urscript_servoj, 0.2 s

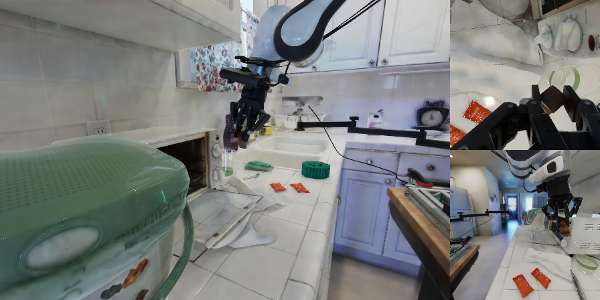R joints -17 5 13 -134 3 156 106, 588 -41 179, 29 2 -96, 87 -41 26, 31. Camera 416 589 287, 33 -92 -23, -94 -33 -2
servoj([-0.2937, 0.0949, 0.2200, -2.3329, 0.0591, 2.7252, 1.8517])
rq_move(164)

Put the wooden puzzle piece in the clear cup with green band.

servoj([-0.3731, 0.1406, 0.2307, -2.2641, 0.4383, 2.6774, 1.7051])
rq_move(255)
